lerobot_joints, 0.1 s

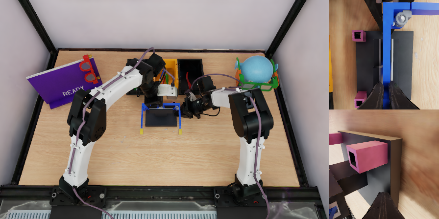R joints 16 120 67 -20 -48 24, 353 -73 25, 0 76 -64, 0 -64 -76, 0. L joints -33 125 108 -63 18 53, 357 4 107, -2 -34 -94, -100 -2 3, 7. Camera -164 -6 964, 50 -1 -87, 0 -100 1
{"right_j1.pos": 16.4, "right_j2.pos": 119.5, "right_j3.pos": 66.7, "right_j4.pos": -19.8, "right_j5.pos": -47.5, "right_j6.pos": 23.7, "right_grip.pos": 0, "left_j1.pos": -33.1, "left_j2.pos": 124.6, "left_j3.pos": 108.0, "left_j4.pos": -63.2, "left_j5.pos": 17.6, "left_j6.pos": 53.0, "left_grip.pos": 7}

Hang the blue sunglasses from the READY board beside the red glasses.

{"right_j1.pos": 16.5, "right_j2.pos": 121.9, "right_j3.pos": 65.7, "right_j4.pos": -19.6, "right_j5.pos": -45.3, "right_j6.pos": 24.5, "right_grip.pos": 0, "left_j1.pos": -33.1, "left_j2.pos": 124.5, "left_j3.pos": 113.7, "left_j4.pos": -68.0, "left_j5.pos": 17.8, "left_j6.pos": 53.0, "left_grip.pos": 0}
